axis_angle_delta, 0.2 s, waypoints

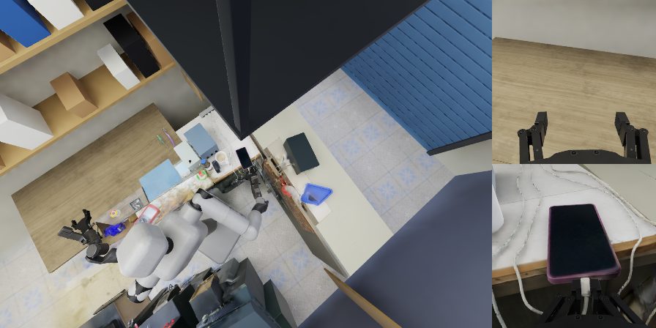R -74 -557 0, 74 -63 -25, -65 -76 0, 10. L 573 237 256, 96 -13 -25, -13 -99 2, 72. Camera -209 -324 1353, 13 -19 -97, -84 -54 -1

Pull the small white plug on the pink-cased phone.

right position: 0.0 0.0 0.0; rotation: 0.24 0.96 0.13 0.1; gripper: 3.0
